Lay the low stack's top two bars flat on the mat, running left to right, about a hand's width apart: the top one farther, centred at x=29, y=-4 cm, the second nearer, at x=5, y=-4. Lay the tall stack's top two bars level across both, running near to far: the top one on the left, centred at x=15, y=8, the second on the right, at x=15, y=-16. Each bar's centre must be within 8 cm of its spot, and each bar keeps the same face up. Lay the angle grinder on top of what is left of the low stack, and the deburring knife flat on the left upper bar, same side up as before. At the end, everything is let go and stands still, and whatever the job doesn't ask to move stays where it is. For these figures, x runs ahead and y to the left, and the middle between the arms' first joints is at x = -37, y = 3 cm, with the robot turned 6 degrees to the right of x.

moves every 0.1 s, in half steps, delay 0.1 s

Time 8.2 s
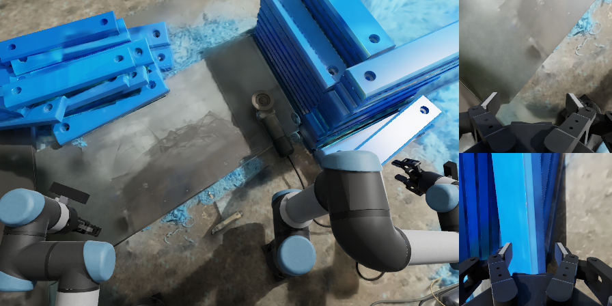C571 R652769330461569561538572442056 L396729276500600498595500467085

R552542552564504541500
R547546557564502541500
R534544554557500537500
R529540549548500532500
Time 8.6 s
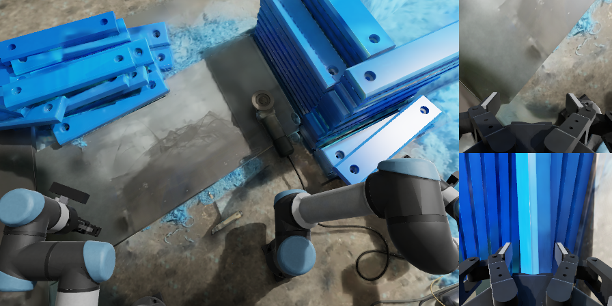C571 R662775340450528582515596477056 L396729276500600498595500467085

R517528533531500522500
R511522522521500514500
R502512510510500506500
R499508504505500505500
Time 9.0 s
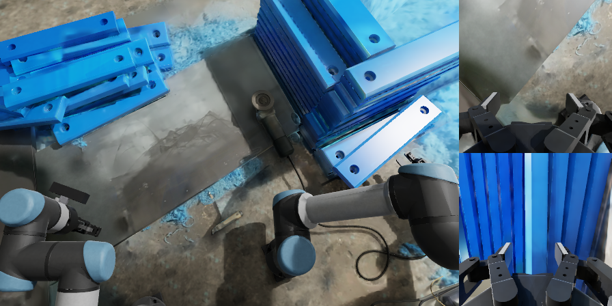C571 R666780345447505585503600496056 L396729276500600498595500467085

R496504501
R496504501
R496504501
R496504501
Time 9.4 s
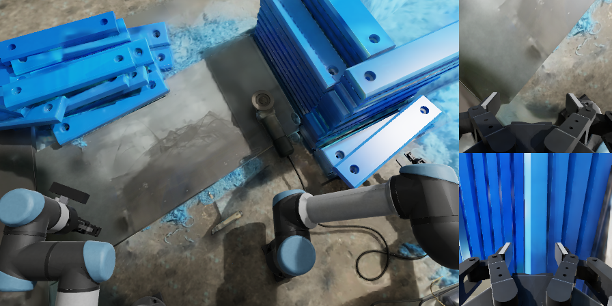C571 R666780346447503585502600498056 L396729276500600498595500467085

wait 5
R494500510
R488500519
R481500533
R476498540
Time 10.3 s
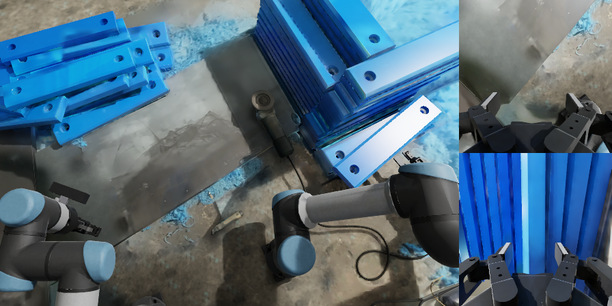C571 R664781348447502585501600498056 L396729276500600498595500467085

R478496538
R482496529
R488494519
R491494516
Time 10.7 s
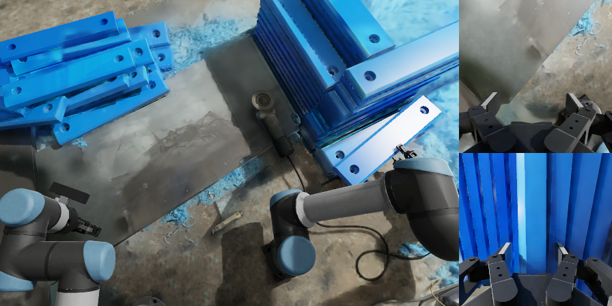C571 R660781354447502585500600498056 L396729276500600498595500467085

R496494509
R499494504
R500494500
R502494500
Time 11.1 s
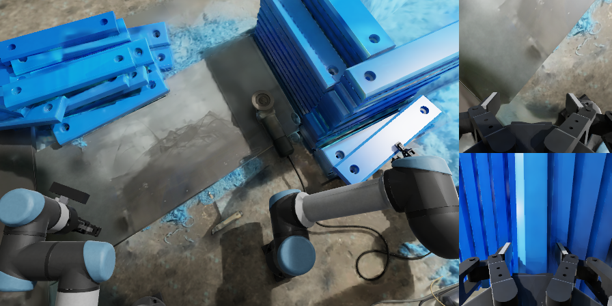C571 R659781356447502585500600498056 L396729276500600498595500467085

R502494500
R502496500
hold
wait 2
R500498500500500500460
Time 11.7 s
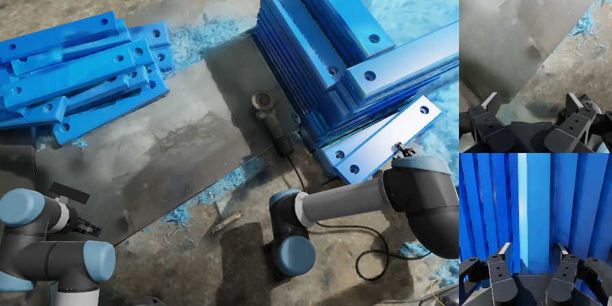C571 R659781356447502585501600498056 L396729276500600498595500467085

R500498500500500500460
R500496500500500500460
R500496500500500500460
R500486500498502498469
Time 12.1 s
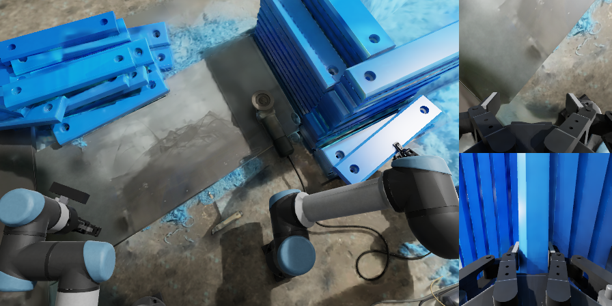C571 R659780356447502585501600498031 L396729276500600498595500467085

R500478500496504499469
R500456502493508497469
R502442502493510495490
R502412502489514494490
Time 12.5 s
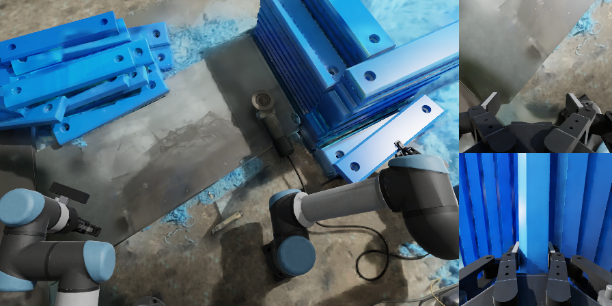C571 R659776356450506586502600495031 L396729276500600498595500467085

R502396500486516493490
R500378500484518493490
R502376502484518491490
R502392502486516493490
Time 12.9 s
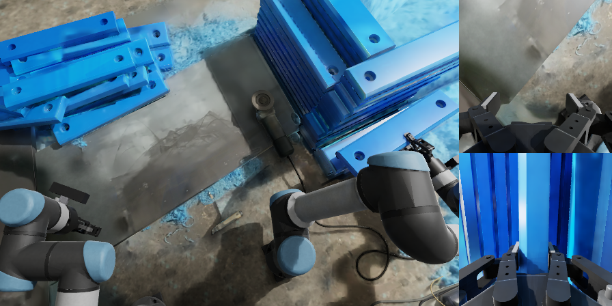C571 R659757356459516590506599485031 L396729276500600498595500467085

R502410502489514494490
R502442500493510497490
R502460500496508499490
R502482500
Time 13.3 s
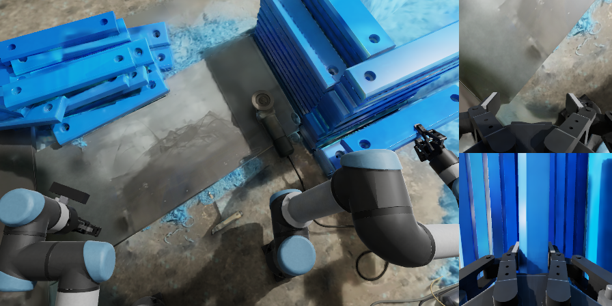C571 R659743357465523591508597478031 L396729276500600498595500467085

R502490500
R504496499
R502496500
R502496500
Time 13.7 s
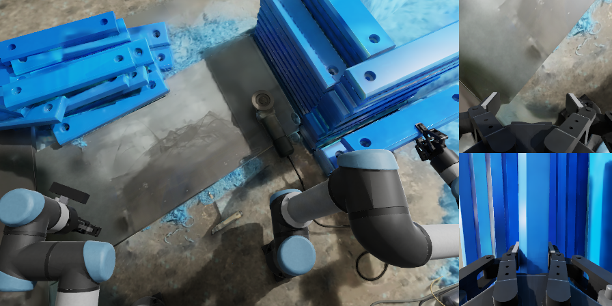C571 R659741357467524591507597477031 L396729276500600498595500467085

hold
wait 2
R495486497498500498490
R490472494495502497490
R476438485489504496490
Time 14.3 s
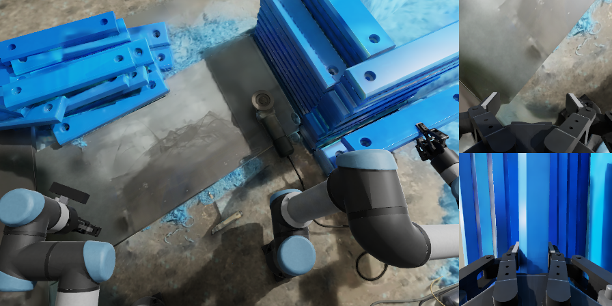C571 R659740356468525591508597477031 L396729276500600498595500467085

R465414479485506495490
R446382471478508495490
R438368469476510493490
R422360470474510493490
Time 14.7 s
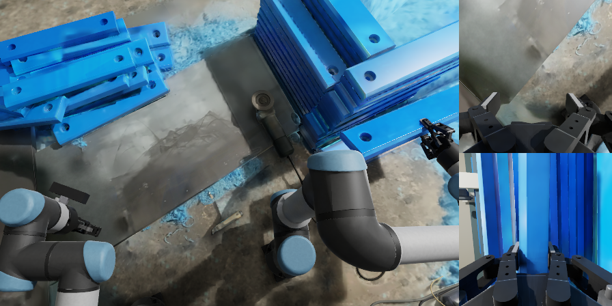C571 R652722352472535590509594466031 L396729276500600498595500467085

R414364474476510493490
R400372483478508495490
R393380489478508495490
R379392500480504494490
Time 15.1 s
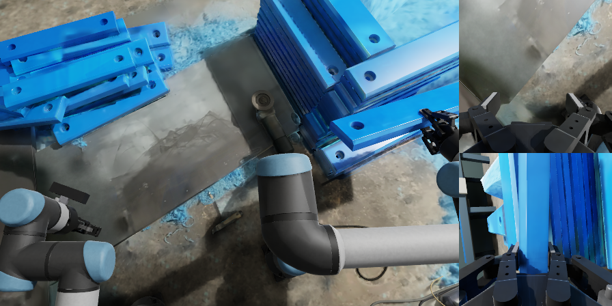C571 R636698348479549585511587452031 L396729276500600498595500467085

R368402504483504496490
R358418515487502497490
R353430522489502496490
R347446530491498496490
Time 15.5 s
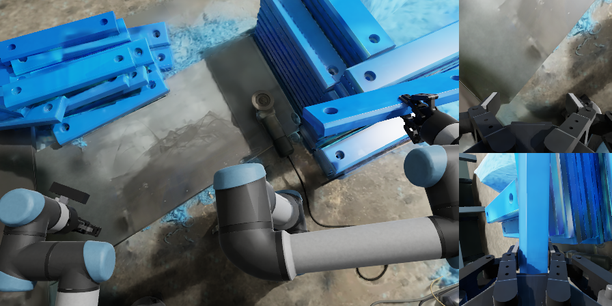C571 R611681349483558580511582443031 L396729276500600498595500467085

R344454534493498497490
R343468539
R343476541498498500490
R341490541498496498490
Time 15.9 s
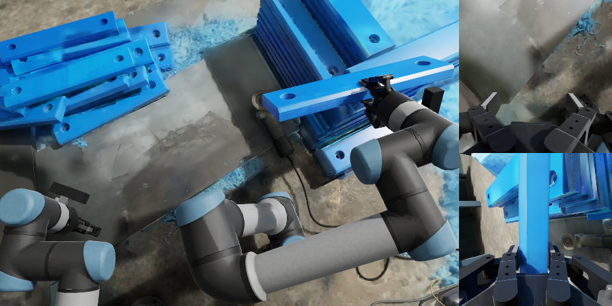C571 R582673355483561577513579440031 L396729276500600498595500467085

R341498539
R340510537498496498490
R340518537500496500490
R342532537500494500490
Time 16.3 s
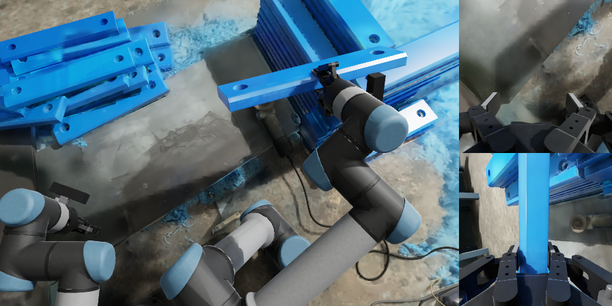C571 R553673362482562576515578440031 L396729276500600498595500467085

R344544536
R350558533502496500490
R351568531502496500490
R358580527504494499490
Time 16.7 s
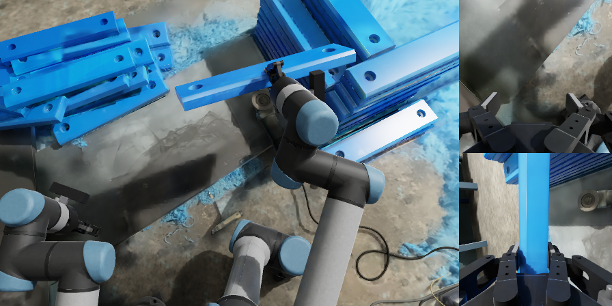C571 R527679367480562576516579440031 L396729276500600498595500467085

R362588526504494501490
R370600522506496501490
R374606522506496501490
R381614518506496499490
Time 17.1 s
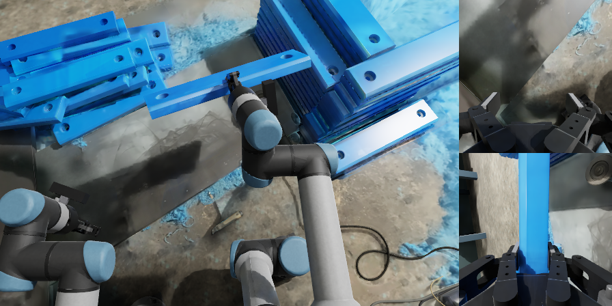C571 R499698372477560577518580443031 L396729276500600498595500467085

R387618515506496501490
R390622514506496501490
R392624513508496500490
R392624513508496500490
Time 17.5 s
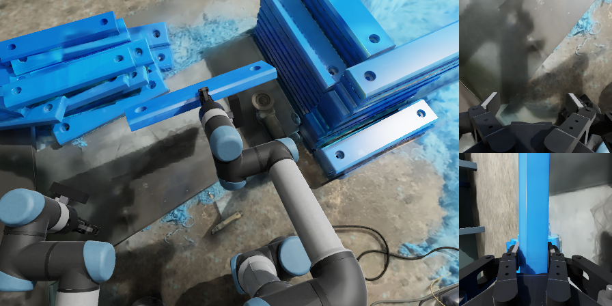C571 R478720375474557578520582447031 L396729276500600498595500467085

R394626511508496500490
R392624511506496501490
R392626511506496501490
R392624511508496500490
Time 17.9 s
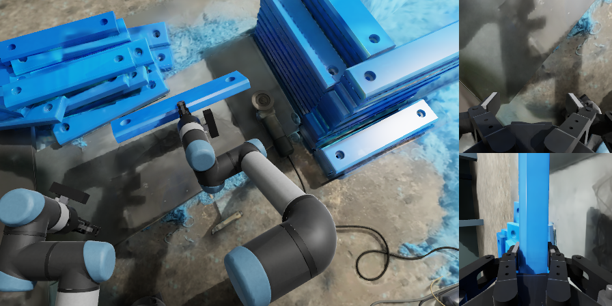C571 R458743377471554579521584451031 L396729276500600498595500467085

R392622511508496500490
R394618511508496500490
R396616511508496500490
R420600509508498500490
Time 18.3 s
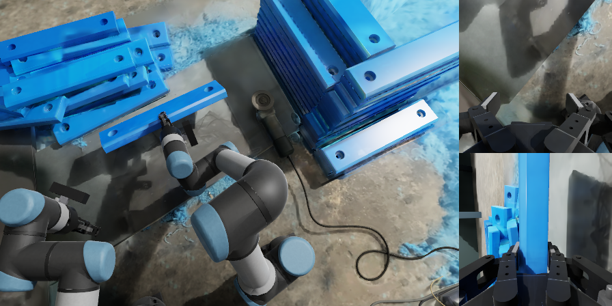C571 R439766378469551580523586454031 L396729276500600498595500467085

R440586507506498501490
R468562505
R480552502
R494536501
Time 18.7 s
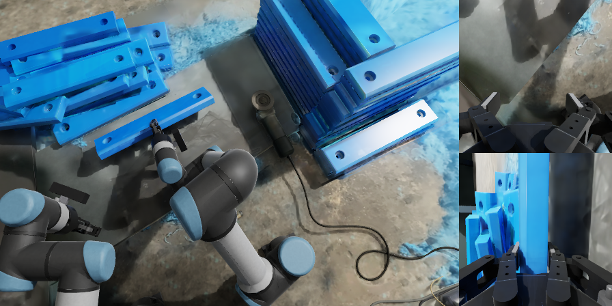C571 R429781379467549581524587457031 L396729276500600498595500467085

R496530501
R498514502
R498504502
R500496502
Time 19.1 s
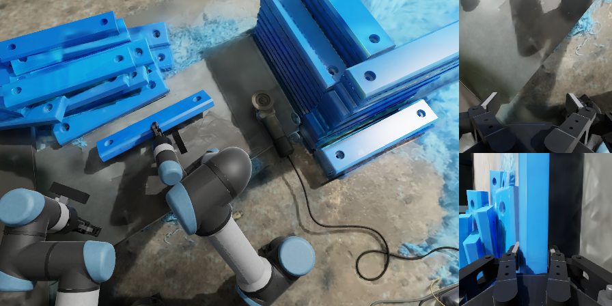C571 R428787379467549581524587457031 L396729276500600498595500467085

R500496502
hold
hold
hold
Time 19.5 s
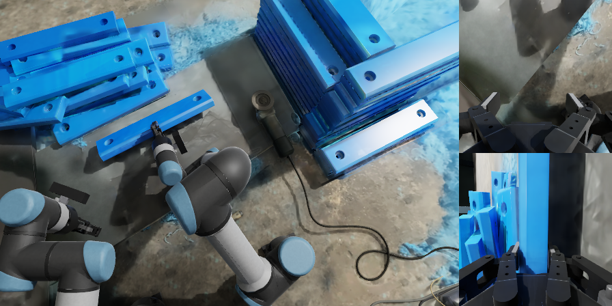C571 R428787380468548581524587457031 L396729276500600498595500467085

R500500498500500502525
R500500498500500500525
R498510500498500498525
R498522500493500495519
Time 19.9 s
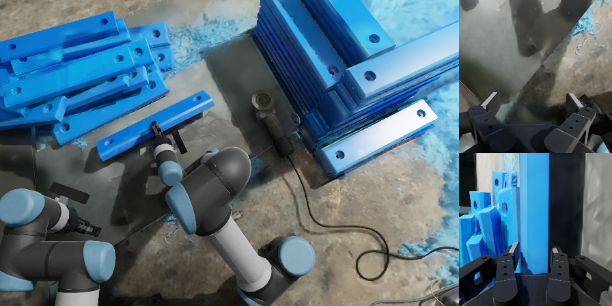C571 R428787380467548581523588458043 L396729276500600498595500467085

R502530491489500494507
R507534478486500493500
R515526464484500491500
R517516455484500491500
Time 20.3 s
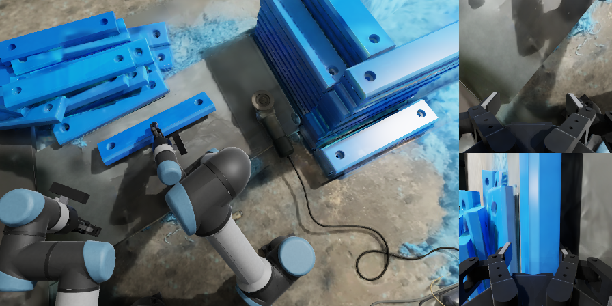C571 R429791378469554578526584452056 L396729276500600498595500467085

R517496457484500491500
R513484464484498493500
R509450477481498490500
R507424484477500487500
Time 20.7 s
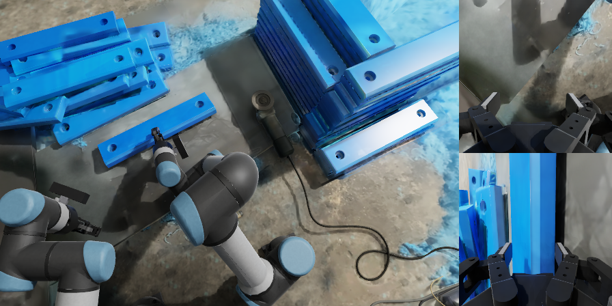C571 R431789371472563573530578445056 L396729276500600498595500467085

R527410482472502486500
R546414478473502488500
R589436466473502490500
R618452460476502491500
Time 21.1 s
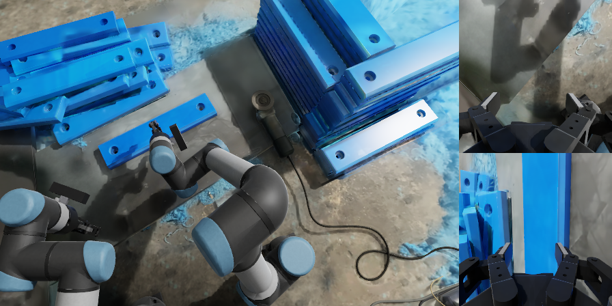C571 R436773368478575562535566434056 L396729276500600498595500467085

R647466451476504493500
R653466450476504493500
R656468447474504493500
R656468445474504493500
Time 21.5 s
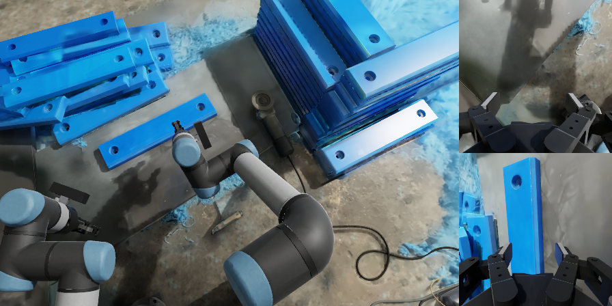C571 R461764361482584552536554424056 L396729276500600498595500467085

R656470445476504493500
R656472447476504493500
R657476449476502493500
R657478449474502495500
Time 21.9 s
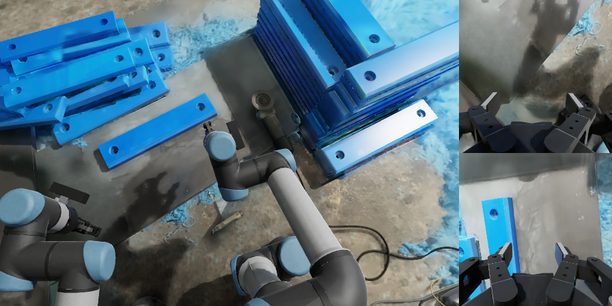C571 R489757352487591540537542417056 L396729276500600498595500467085

R657482451476502495500
R658486453476502495500
R660492457478500493500
R659494459478500495500
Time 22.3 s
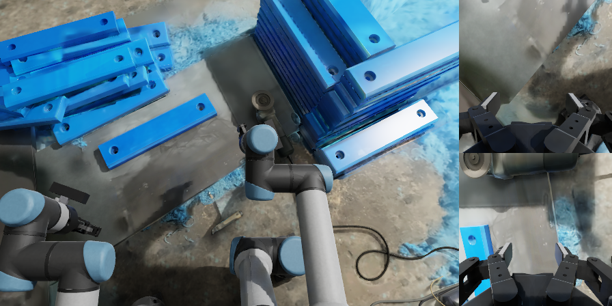C571 R518752344491596528537529412056 L396729276500600498595500467085

R660498463480500494500
R658500465481500496500
R661506469481498496500
R660510473481496498500
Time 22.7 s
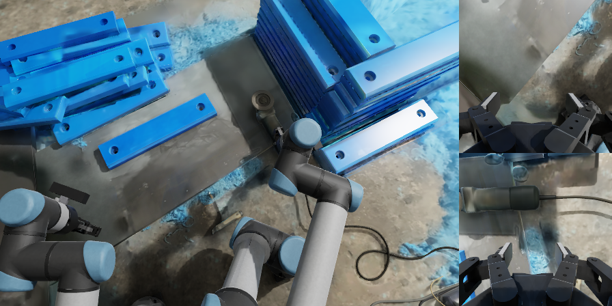C571 R548750339495598517539517409056 L396729276500600498595500467085

R661518477483496498500
R659522479485496497500
R658530484485496497500
R657536488487494499500
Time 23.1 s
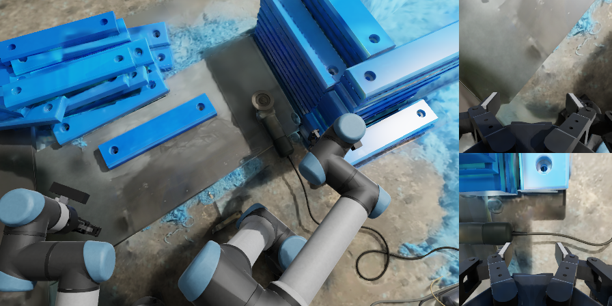C571 R575751336498600509541509409056 L396729276500600498595500467085

R645562499487494499500
R633584510490494500500
R598600519492498502500
R573602523
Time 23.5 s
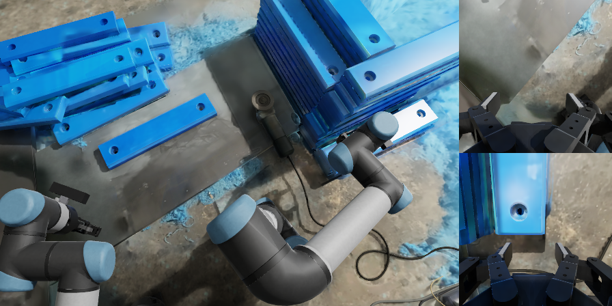C571 R605762337501600501545501411056 L396729276500600498595500467085

R536580517
R519558510
R502530500
R497520497
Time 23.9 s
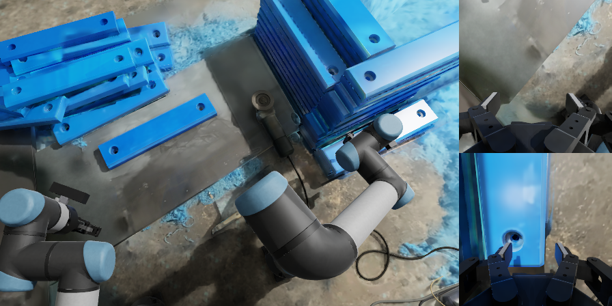C571 R614774341501600501545501411056 L396729276500600498595500467085

R492512492
R492512492
R492512492
R492510493
R495508495
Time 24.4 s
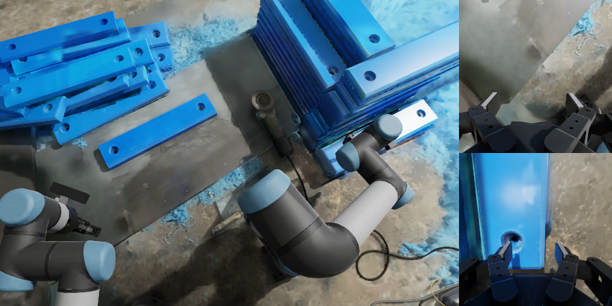C571 R614775340500600501545500411056 L396729276500600498595500467085

R495504497
R498502498
hold
hold
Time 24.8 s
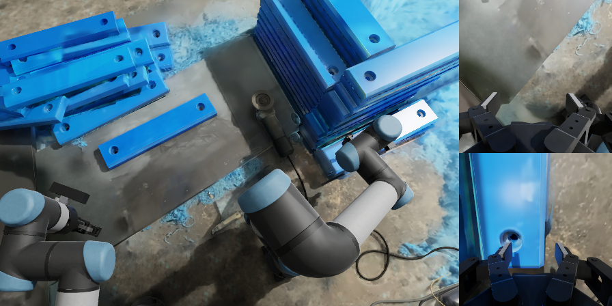C571 R613776340499600500545500411056 L396729276500600498595500467085

hold
R498512500
R498524502
R498538502
R498542502
R496542501
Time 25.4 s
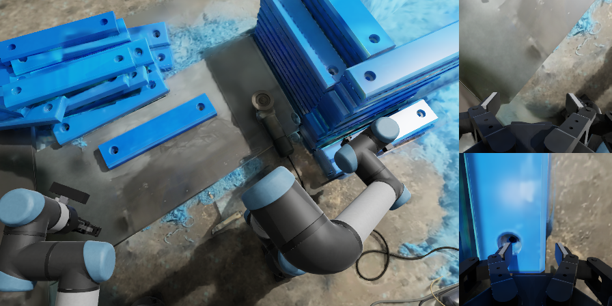C571 R613780340499600500545500411056 L396729276500600498595500467085

R498536500
R498526502
R498520502
R498510500
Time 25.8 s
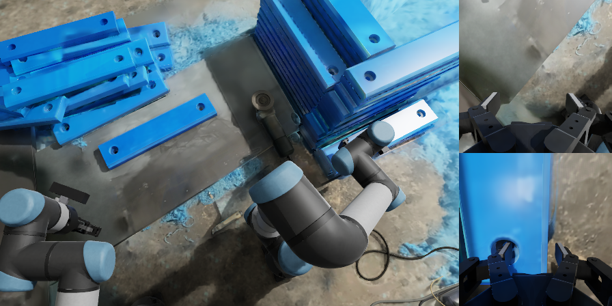C571 R613786340499600500545500411056 L396729276500600498595500467085

R498506500
hold
hold
R498498500500498498460
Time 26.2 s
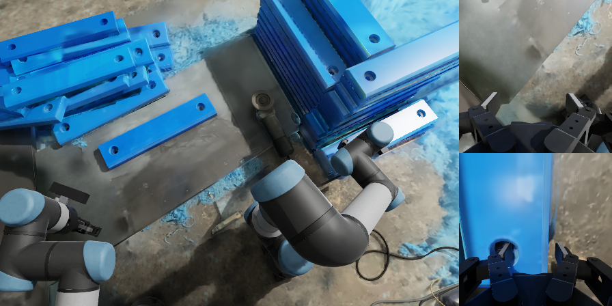C571 R613787340499600500545500411056 L396729276500600498595500467085

R498498500500498498460
R498494500500500500460
R500492500500500500460
R500500500500500500463
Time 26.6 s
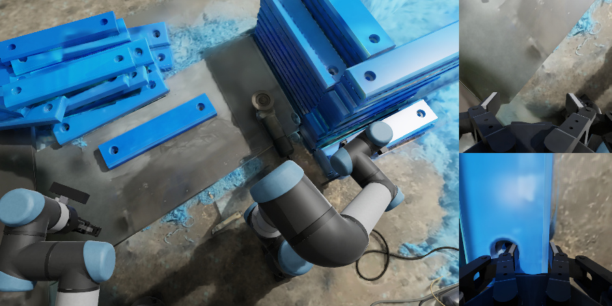C571 R613787340500600500545500411037 L396729276500600498595500467085

R500500500500500500463
R500500500500500500463
R500496500
R502496502
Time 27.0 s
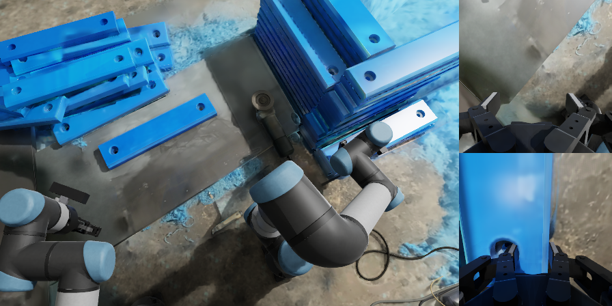C571 R612787340499600499545500411038 L396729276500600498595500467085

R502496500
R502496502
R502488500
R504480499
R513480485502494498490
R525486472502490498490
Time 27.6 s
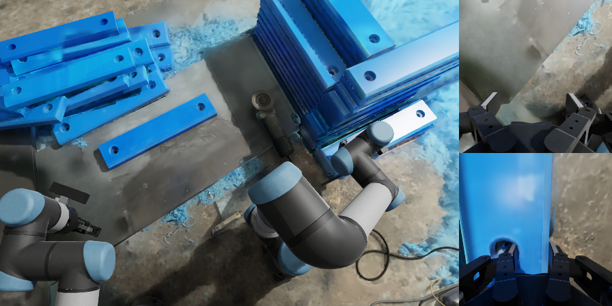C571 R612786339499600499546500411037 L396729276500600498595500467085

R535492455502486498490
R540494450500484500490
R540496450500484500490
R535496453500484500490
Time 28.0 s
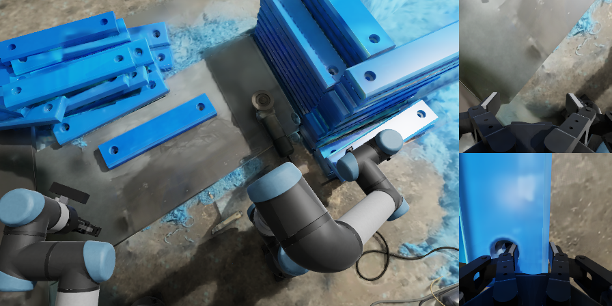C571 R618785332499600499553500415037 L396729276500600498595500467085

R522504471500490498490
R511512483
R503510497
R502504498
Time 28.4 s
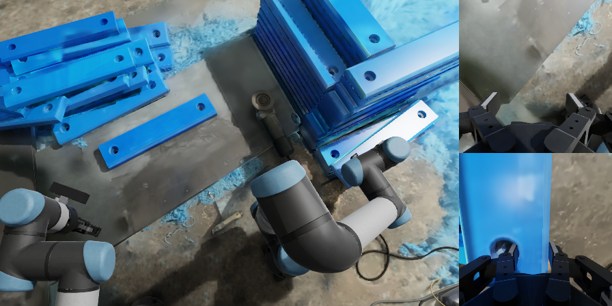C571 R622786327499600499558500418037 L396729276500600498595500467085

hold
hold
R500500500500500500519
R500500500500500500519
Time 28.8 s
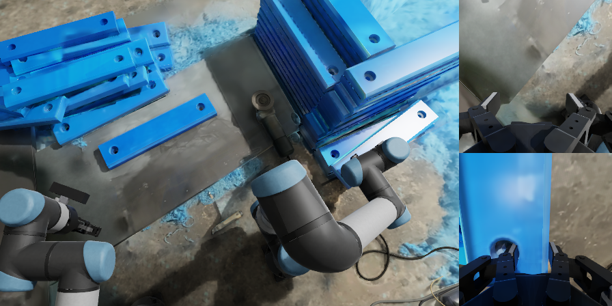C571 R622786327499600499558500418037 L396729276500600498595500467085

R500488500500500500519
R500474498500500500514
R504454499502500502500
R508440500505500503500
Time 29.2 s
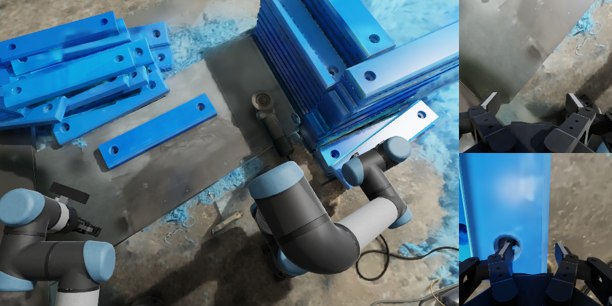C571 R622783327499600499558500419056 L396729276500600498595500467085

R525454503514502509500
R539472502523502513500
R568492501538504524500
R585494504548504530500
